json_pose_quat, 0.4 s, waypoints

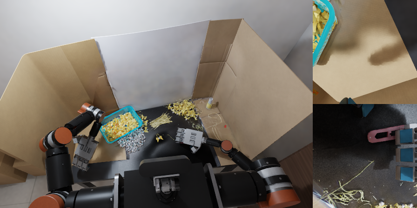R 386 -219 23, 26 -24 -93, -83 -55 -9, 55, tips -100 -58 141, -110 -127 142, -84 -145 139, -57 -161 136. L 397 482 142, 59 0 -81, -81 1 -59, 145, tips -104 35 147, -157 205 127, -127 221 126, -94 234 127. Camera -110 30 1285, 57 -4 -82, -10 -99 -2
{"right": {"position": [0.386, -0.219, 0.023], "rotation": [0.046, 0.864, -0.470, 0.175], "gripper": 0.055, "thumb": [-0.100, -0.058, 0.141], "index": [-0.110, -0.127, 0.142], "middle": [-0.084, -0.145, 0.139], "ring": [-0.057, -0.161, 0.136]}, "left": {"position": [0.397, 0.482, 0.142], "rotation": [0.221, -0.669, 0.676, -0.217], "gripper": 0.145, "thumb": [-0.104, 0.035, 0.147], "index": [-0.157, 0.205, 0.127], "middle": [-0.127, 0.221, 0.126], "ring": [-0.094, 0.234, 0.127]}}

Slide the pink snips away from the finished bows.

{"right": {"position": [0.385, -0.214, 0.023], "rotation": [0.029, 0.903, -0.389, 0.179], "gripper": 0.057, "thumb": [-0.100, -0.058, 0.140], "index": [-0.109, -0.126, 0.142]}, "left": {"gripper": 0.144}}
